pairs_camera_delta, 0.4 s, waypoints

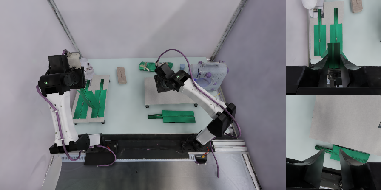R 115 -38 866, -13 -6 99, 96 -25 12, 35. L -313 -63 729, -5 -23 97, 100 -1 5, 25. Camera 958, -2 -51 -86

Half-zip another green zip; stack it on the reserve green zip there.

R: position x=+0 y=+0 z=+0 grip=+1 | L: position x=+0 y=+1 z=+13 rotation rx=-1.5 ry=+2.6 rz=-2.1 grip=-12
